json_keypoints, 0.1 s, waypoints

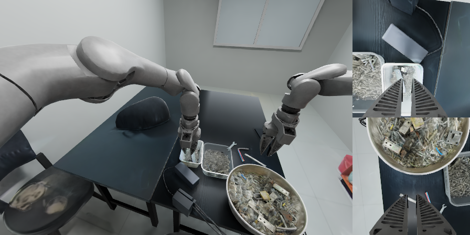R 499 -401 137, 0 0 -100, 35 94 1, 21. L 541 -41 93, 8 -3 -100, 22 98 -2, 22. Base. Camera 52 23 669, 81 0 -59, 0 -100 0
{"right": {"points": [498.1, -401.5, 256.9, 491.6, -420.1, 136.8, 505.6, -382.0, 137.0]}, "left": {"points": [531.4, -36.4, 212.2, 546.0, -19.9, 92.4, 536.7, -61.2, 93.1]}, "base": [0.0, 0.0, 0.000]}

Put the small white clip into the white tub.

{"right": {"points": [498.0, -401.7, 257.5, 491.1, -421.0, 137.5, 505.5, -381.9, 137.6]}, "left": {"points": [527.9, -34.2, 214.2, 541.6, -18.6, 94.0, 531.8, -61.1, 95.3]}}
